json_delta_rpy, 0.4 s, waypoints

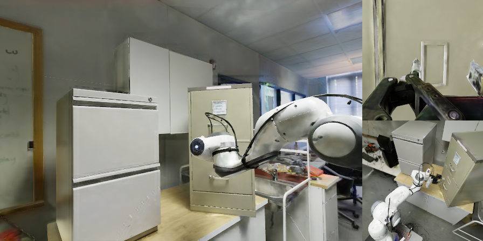R 717 -240 358, 42 -86 -28, -18 22 -96, 66. Camera 36 510 545, 82 -58 2, -58 -82 -2

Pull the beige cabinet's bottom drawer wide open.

{"arm": {"position": {"x": 16.7, "y": -15.2, "z": -118.5}, "rotation": {"roll": 1.3, "pitch": 2.1, "yaw": -0.9}}}
